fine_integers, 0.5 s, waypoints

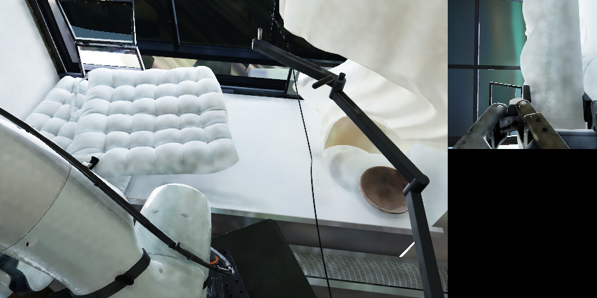R 425 89 144, 66 -75 3, 2 -2 -100, 50. Camera -186 -10 849, 59 -24 -77, -38 -93 0
42475,8924,14360,-6733,17711,-18219,4953

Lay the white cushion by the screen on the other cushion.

47579,20381,13931,-7562,16877,-17523,996
